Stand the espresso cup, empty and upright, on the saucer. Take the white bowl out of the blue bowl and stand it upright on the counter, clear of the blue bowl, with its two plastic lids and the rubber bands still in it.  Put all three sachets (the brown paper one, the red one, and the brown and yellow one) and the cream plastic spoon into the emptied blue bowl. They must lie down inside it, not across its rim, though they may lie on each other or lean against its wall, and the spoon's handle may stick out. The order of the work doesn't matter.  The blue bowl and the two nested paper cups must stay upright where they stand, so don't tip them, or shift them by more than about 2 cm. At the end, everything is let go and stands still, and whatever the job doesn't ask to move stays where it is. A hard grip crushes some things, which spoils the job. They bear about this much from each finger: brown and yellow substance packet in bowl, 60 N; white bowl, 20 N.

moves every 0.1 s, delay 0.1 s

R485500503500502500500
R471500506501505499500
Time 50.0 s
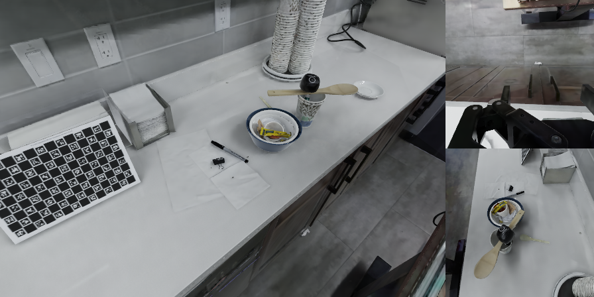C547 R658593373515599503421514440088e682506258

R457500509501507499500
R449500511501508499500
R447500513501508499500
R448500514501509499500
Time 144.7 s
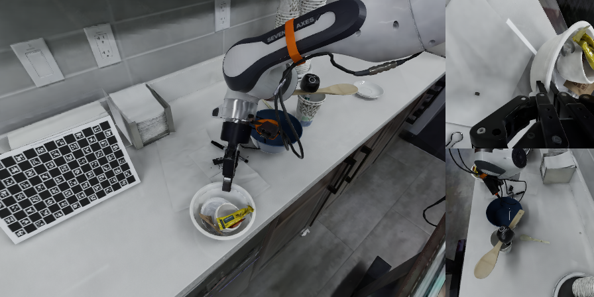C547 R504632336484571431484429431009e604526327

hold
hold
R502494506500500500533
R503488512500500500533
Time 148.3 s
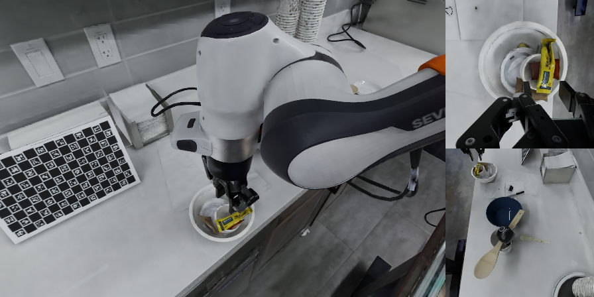C547 R504613315500600500559499419042e616507301

R510501500
R508500500
R505500500
R502500501
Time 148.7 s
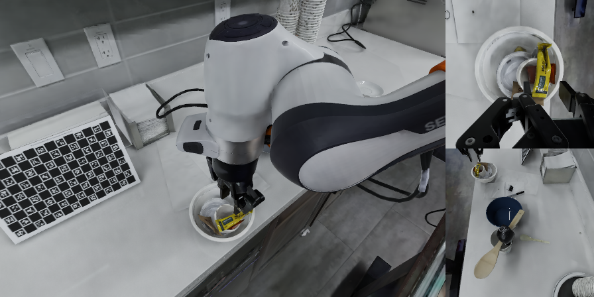C547 R506613315500600500560500420042e618506301

hold
R498501502
R498501501
R498501500
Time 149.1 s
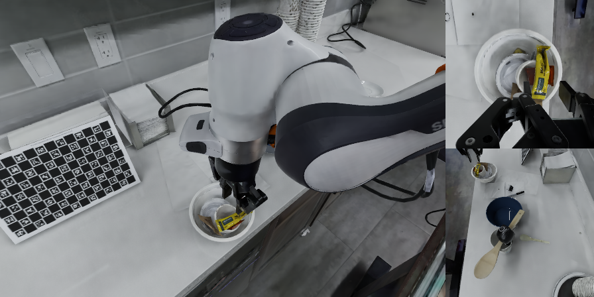C547 R507613315500600500560500420042e619505300

R498501500
R498501500
R498501500
R498501500
R498501500
R498501500
R498501500
R498501500
R498501500
R497500500
R498500500
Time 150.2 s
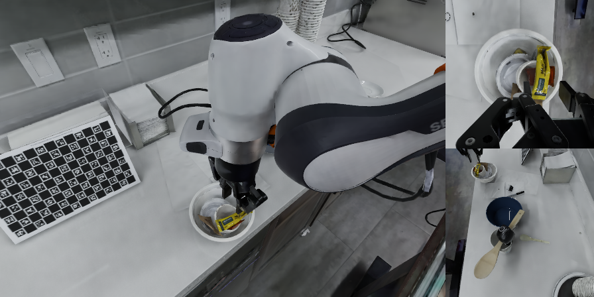C547 R507613315500600500560500420042e619506300

R498499500
hold
hold
hold
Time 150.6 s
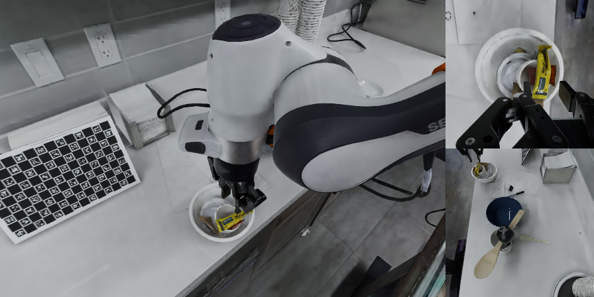C547 R506613315500600500560500420042e618506301

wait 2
R509507504497503499500
R516513509495505497500
R524519513494508496500
R529521514493509495500
R524516509494506496500
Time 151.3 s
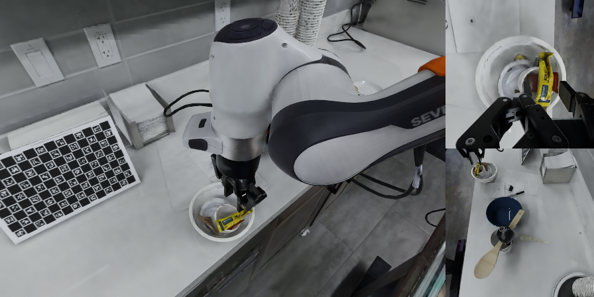C547 R509616318502600498556497418042e618506302

R518514503495504498500
R513513498496502499500
R510514495497501499500
R508516495
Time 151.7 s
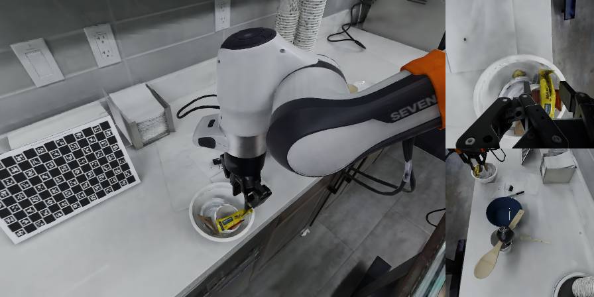C547 R513620321505600494553492415042e618506303

R506516495
R505515495
R505513495
R504512495
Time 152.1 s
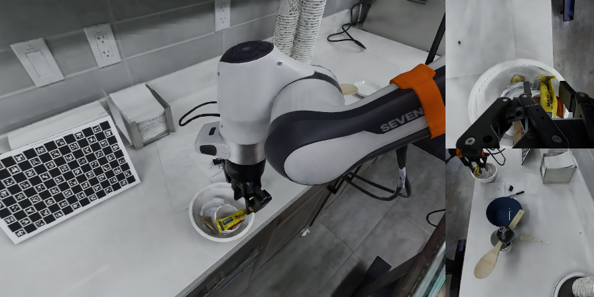C547 R514625320506600494553491415042e616507303

R504511495
R504511494
R505508494
R505506494
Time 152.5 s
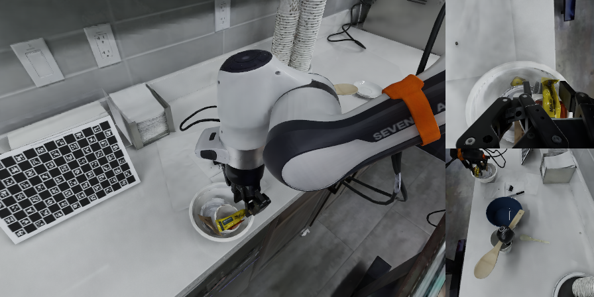C547 R514628320506600494553491415042e615508304

R504503494
R504501494
R504501494
R504501494
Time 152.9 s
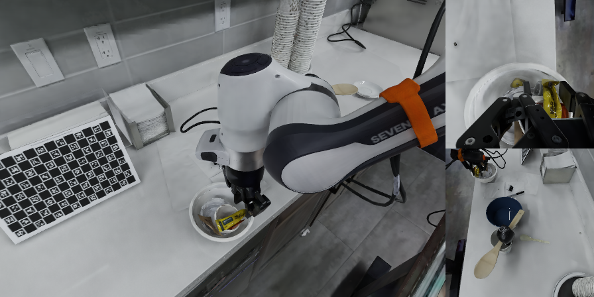C547 R514629320506600494553491415042e615508304

R504500495
R504499497
R504497500
R503496501
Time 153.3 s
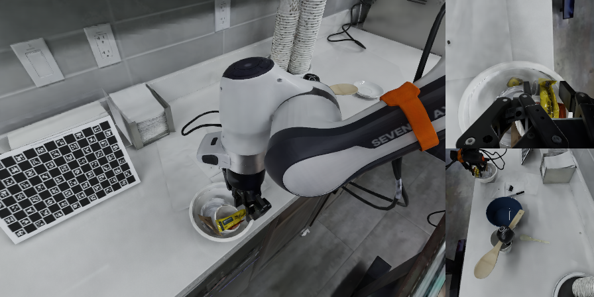C547 R514630319506600492553491415042e615508304

R503497501
R501498500
hold
hold
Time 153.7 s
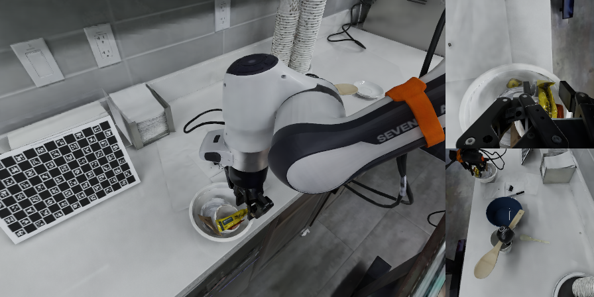C547 R515629319505600492552491415042e616507304

hold
hold
hold
R500502501
R500503501
R500503501
R500502501
R500502501
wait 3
R499501501500500500460
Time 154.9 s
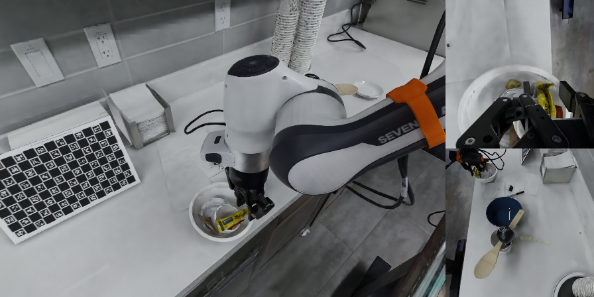C547 R516629319505600492552491415042e616507304

R499501501500500500460
R499501501500500500461
R499501500500500500471
R499501500500500500476
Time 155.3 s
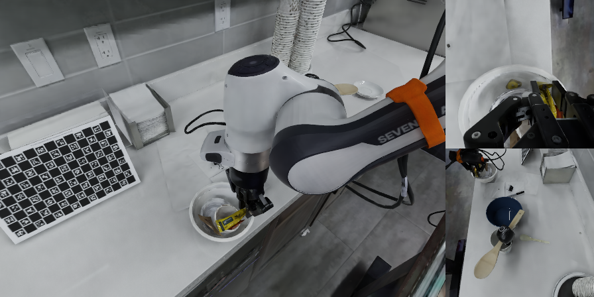C547 R516629319505600492552491415024e616507304

R499501500500500500476
R499501500500500500476
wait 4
R499493500
R499485500
R501470504
R503456507501501500490
R512459520503505499490
R521467531505509498490
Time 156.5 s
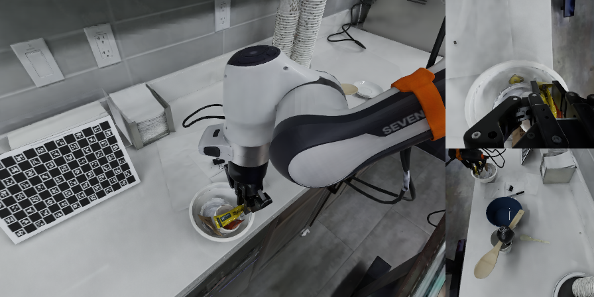C547 R514624320504600492552492415024e618507304

R526479538506511497490
R531489543507513496490
R533494544508514496490
R534495544508514496490
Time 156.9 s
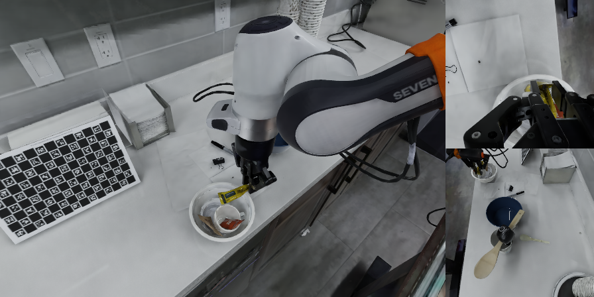C547 R518619331503600495544494411024e622504305

R533494544509514496490
R532493544509514497490
R531493544509514498490
R531493544509514498490
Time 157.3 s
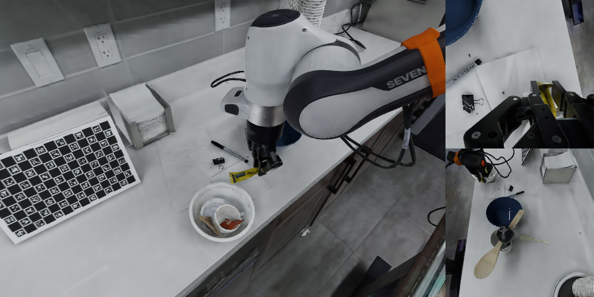C547 R526620344506600500533498406024e624503307

R530493544509514498490
R530493544509514498490
R529493544509514498490
R529494544509514498490
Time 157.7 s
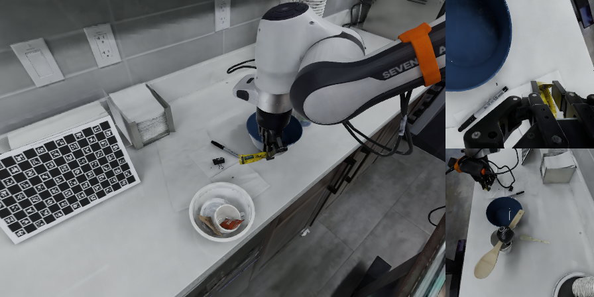C547 R533620357509600505521503402024e626503309

R528494543509514498490
R528494544510514499490
R528494544510515499490
R528494544509514498490
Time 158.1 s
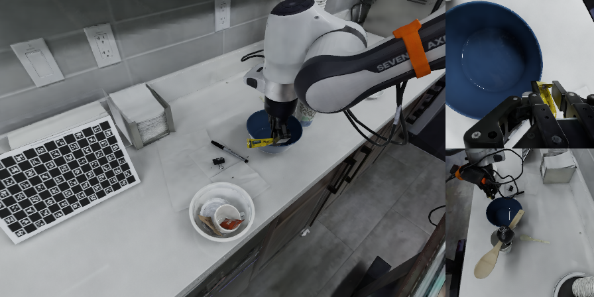C547 R541620370511599510508509401024e627503311

R528496543509515498490
R527499544510515498490
R523501539509514498490
R518514531507510498490
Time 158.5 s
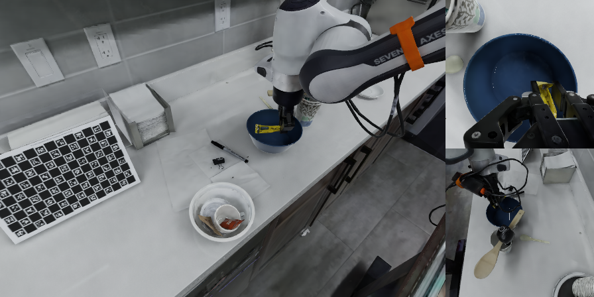C547 R548620383514598514496515401024e628503313

R513524523506506499490
R509524516505504499490
R507525510504503498490
R505521507504503498490
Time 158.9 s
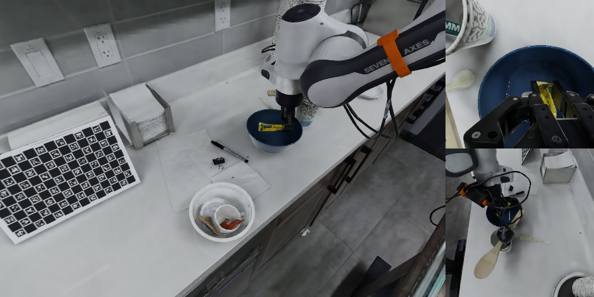C547 R552627389515598516490517402024e626505315

R504518507504502499490
R504515507503502499490
R505511506503502499490
R505507506503502499490
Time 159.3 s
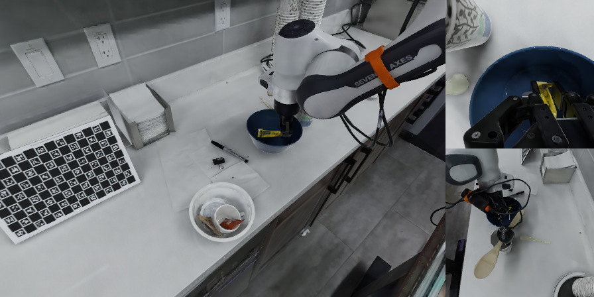C547 R552634390515597516490518402024e623507317

R504505505503502499490
R504505504503502499490
R504506504503502499490
R504506504503502499490
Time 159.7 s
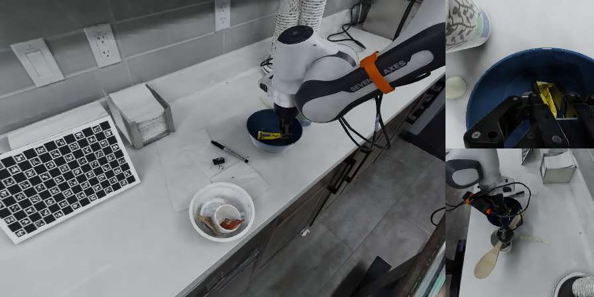C547 R553637390516597516490518402024e621508318

R504504504503502499490
R503501504503502499490
R503498503503502499490
R503497503503502500490
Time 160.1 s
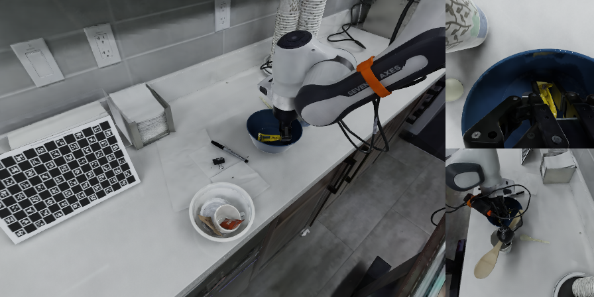C547 R553639390516597516490518402024e620509318

R503496503503502500490
R503496503503502499490
R503496502
R503497501
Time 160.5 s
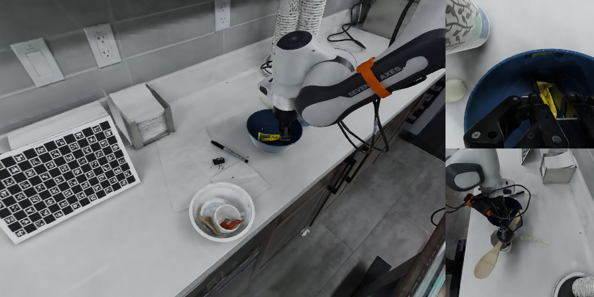C547 R553639391516597518489520403024e620509318

R502497500
R502497499
R502497498
R502497498
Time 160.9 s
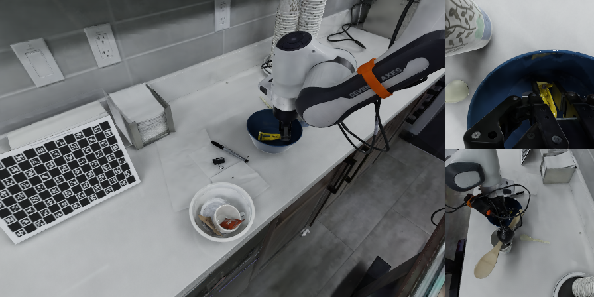C547 R553639392517597519488521403024e620509318

R502498498
R502499498
R501499498
hold
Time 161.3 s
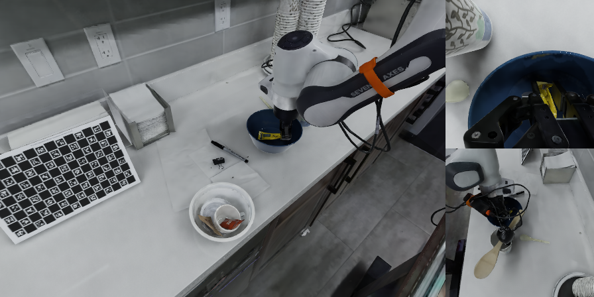C547 R554638391516597519488521403024e621508318

hold
hold
hold
hold
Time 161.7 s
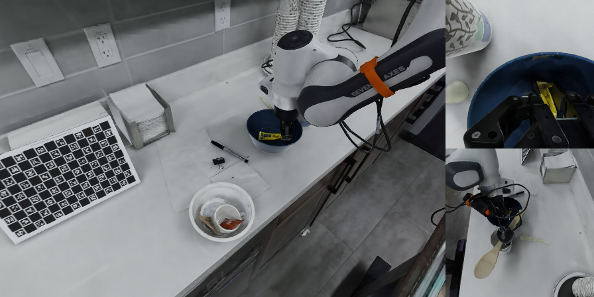C547 R554638391517597519488521403024e621508318

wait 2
R499492500500500500514
R498483499500500500512
R497466498500497501512
R495451497500495502505
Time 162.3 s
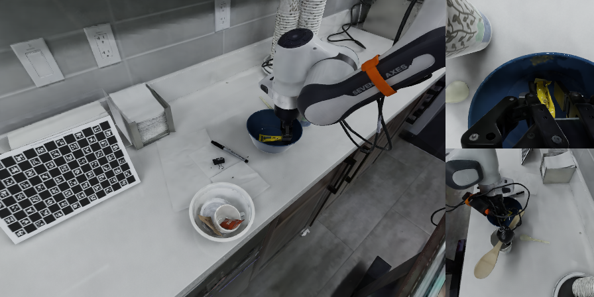C547 R554636391517597518488520403033e622507317

R493442494500492502500
R492438491500490502500
R488453479500488502500
R484470469500487502500
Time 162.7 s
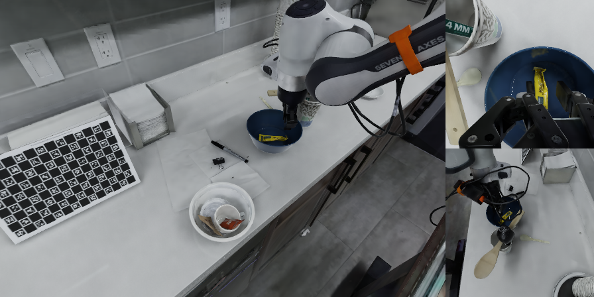C547 R552620389514597520493521403035e629503313

R484486466500488501500
R483498461500488501500
R483503459500488501500
R482504457500488502500
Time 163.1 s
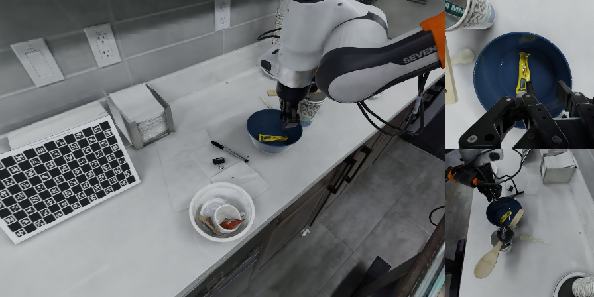C547 R546613379510597522503522402035e634500309

R486503469500491502500
R484503469501491503500
R483502467501490504500
R479503461501489504500
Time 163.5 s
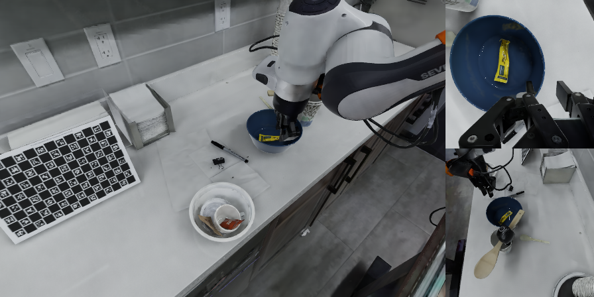C547 R542614368508597523512522403035e635499307

R484503468501492504500
R483502467501492504500
R482502466500492504500
R479502461500491504500
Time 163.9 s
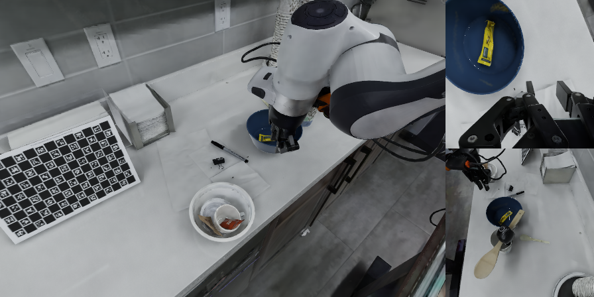C547 R537614357504597524521523405035e635498305

R483502469500493504500
R482502467500492504500
R481503466501492504500
R479503461501490504500
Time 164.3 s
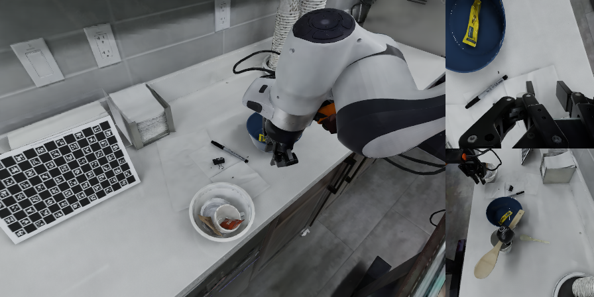C547 R532614347501597524528523407035e635498303

R483503469500493504500
R482503467500493504500
R480503466500492504500
R478503460500491504500
